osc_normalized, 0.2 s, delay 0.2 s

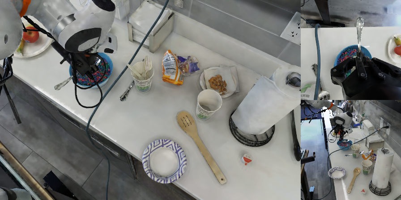R 494 146 111, -28 30 -91, 4 95 30, 9. Camera 269 -390 862, 35 30 -89, 64 -77 0

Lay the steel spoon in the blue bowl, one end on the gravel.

[0.006, 0.004, -0.095, -0.004, 0.070, 0.002, 1.00]
